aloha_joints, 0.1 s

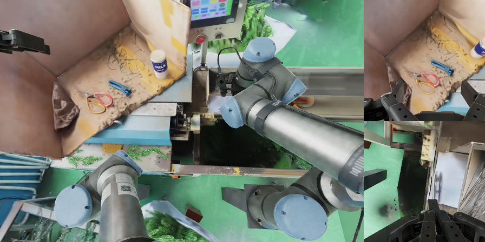R joints -56 -92 -125 -55 89 -63, 423 -204 20, -1 -3 -100, 99 13 -2, 1. L joints -45 -53 -110 -84 71 39, 373 394 369, 50 5 -86, 3 -100 -4, 87. Camera 83 -2 683, 34 4 -94, 4 -100 -2
[-0.779, -0.919, -1.911, -1.459, 1.238, 0.684, 1.00, -0.969, -1.606, -2.185, -0.953, 1.561, -1.104, 0.01]

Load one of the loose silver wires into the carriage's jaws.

[-0.779, -0.919, -1.911, -1.459, 1.238, 0.684, 1.00, -0.790, -1.562, -2.242, -0.934, 1.559, -0.814, 0.00]
